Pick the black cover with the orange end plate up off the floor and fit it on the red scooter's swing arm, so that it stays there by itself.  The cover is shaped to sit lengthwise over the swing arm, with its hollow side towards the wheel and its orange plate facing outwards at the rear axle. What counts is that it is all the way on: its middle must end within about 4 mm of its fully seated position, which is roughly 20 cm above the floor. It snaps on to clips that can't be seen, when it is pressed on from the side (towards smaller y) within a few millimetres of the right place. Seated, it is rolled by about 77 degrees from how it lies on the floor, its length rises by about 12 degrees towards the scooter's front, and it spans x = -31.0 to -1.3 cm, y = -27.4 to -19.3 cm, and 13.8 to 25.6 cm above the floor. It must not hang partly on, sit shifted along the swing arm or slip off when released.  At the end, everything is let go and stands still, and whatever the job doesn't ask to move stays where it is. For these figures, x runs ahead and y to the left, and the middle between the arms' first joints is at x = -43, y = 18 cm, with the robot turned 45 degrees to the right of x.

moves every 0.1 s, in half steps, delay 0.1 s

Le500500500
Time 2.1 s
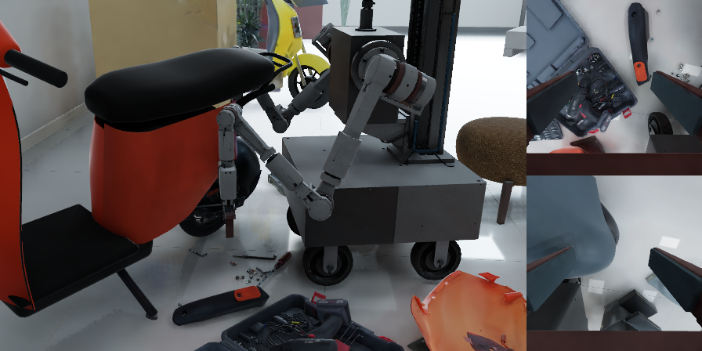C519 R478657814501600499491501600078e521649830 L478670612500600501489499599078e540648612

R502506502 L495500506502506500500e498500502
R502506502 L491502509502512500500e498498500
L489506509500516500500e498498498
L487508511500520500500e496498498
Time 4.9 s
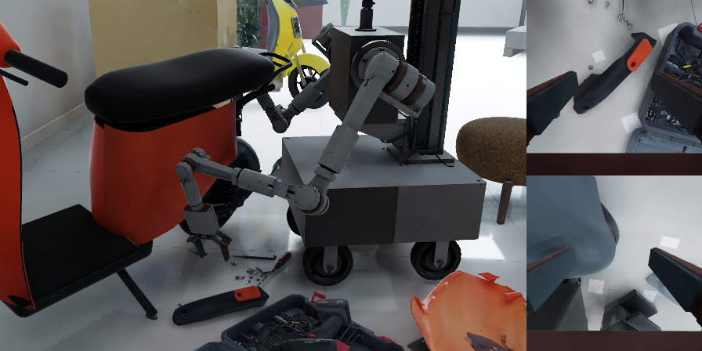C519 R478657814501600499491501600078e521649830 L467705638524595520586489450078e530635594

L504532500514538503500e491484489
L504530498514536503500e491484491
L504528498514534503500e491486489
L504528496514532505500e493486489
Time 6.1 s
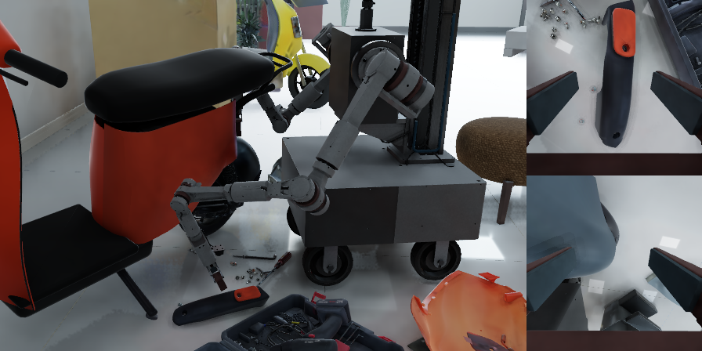C519 R478658814501600499491501600078e521649830 L470722634530591529536517408078e527627587

L499510494506510503500e496494498
L498508496504510502500e496494500
L498506500504506502500e498498500
Le500500498
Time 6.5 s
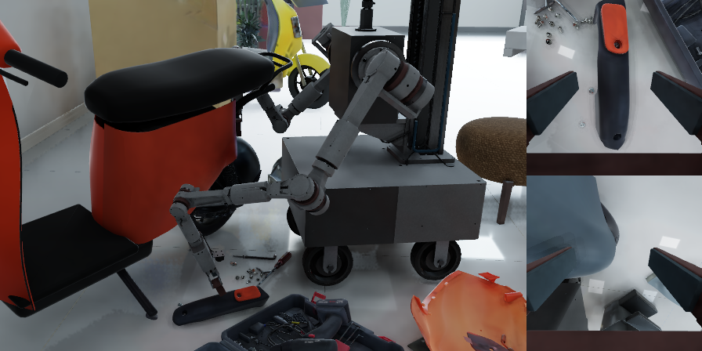C519 R478658814501600499491501600078e521649830 L470724632531590530529521407078e526626586

Le500500500
L498498504
L496498504
L498500504
hold
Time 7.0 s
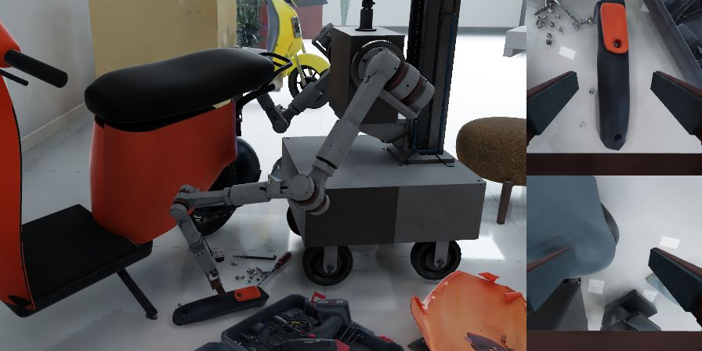C519 R478658814501600499491501600078e521649830 L470724632531590531529522407078e526626586

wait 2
L500510504500502502500
L501522508
L503524508
L505526511
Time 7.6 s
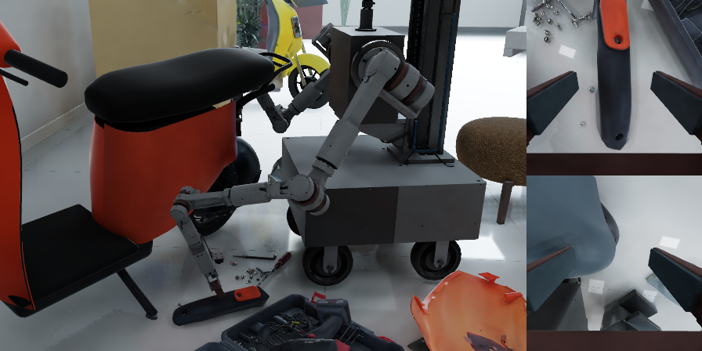C519 R478658814501600499491501600078e521649830 L469725632530591530528522407078e526626587

L503526510
L503526510
L503516506
L503518506
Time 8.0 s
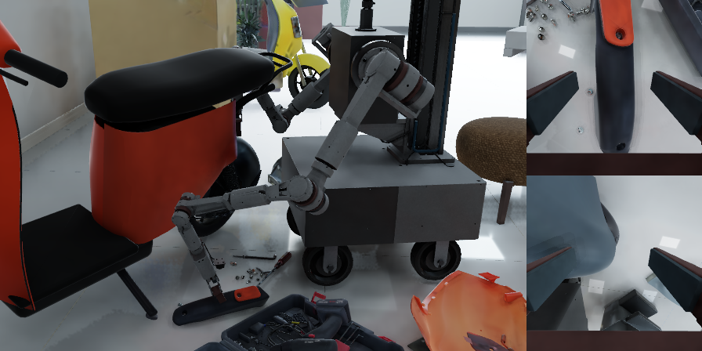C519 R478658814501600499491501600078e521649830 L470731634530591530528522407078e526628590

L503524506
L505528509
L503520506
L503520506
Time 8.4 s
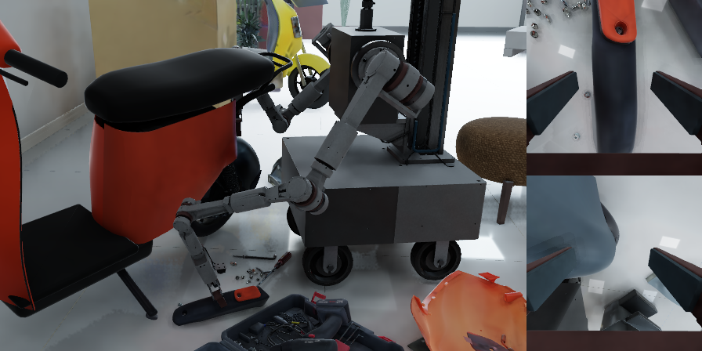C519 R478658814501600499491501600078e521649830 L470736635530591530528522407078e526630593

L503524508
L503522508
L503520506
L503520506
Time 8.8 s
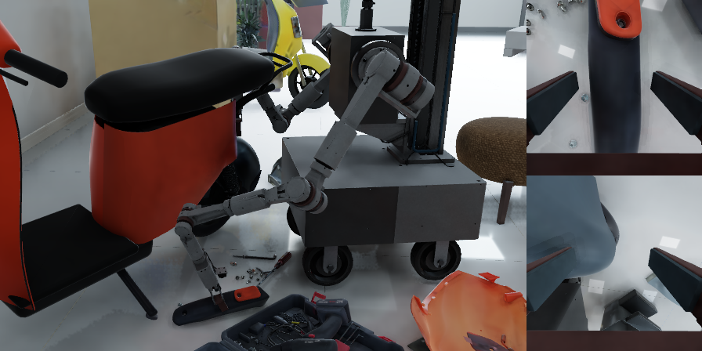C519 R478658814501600499491501600078e521649830 L471740637530591530528522407078e525631595

L503516506
L502510504
L502506502500502500460
L500502502500502500460
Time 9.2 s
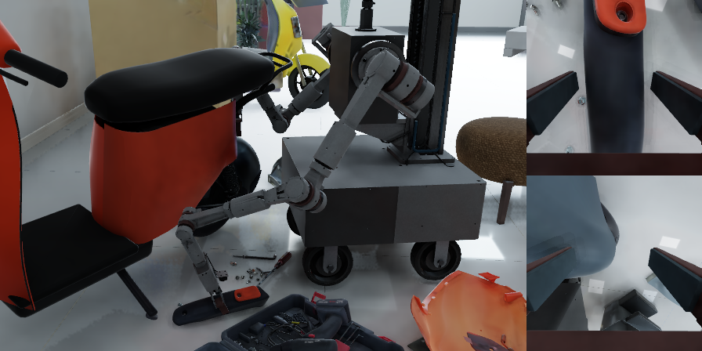C519 R478658814501600499491501600078e521649830 L471743638530590530528522407074e525631597

L500500500500500500460
L500500500500500500460
L500500500500500500460
L500500500500500500460
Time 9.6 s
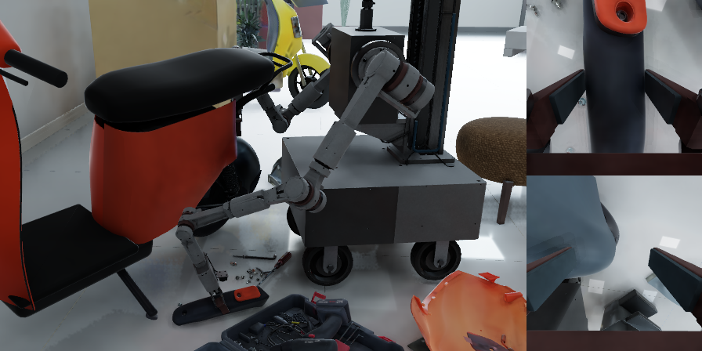C519 R478658814501600499491501600078e521649830 L471743638530590530527522406062e524631598

L506500501500496496490
L512500503503492494490
L518500506505484490490
L524500506507480487490
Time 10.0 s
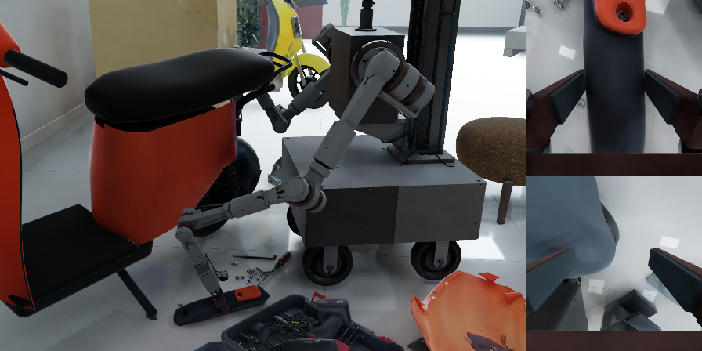C519 R478658814501600499491501600078e521649830 L473743639531589533531523408062e525632598

L525498506509478485490
L525498506508478485490
L525500506508480485490
L525500506508480485490
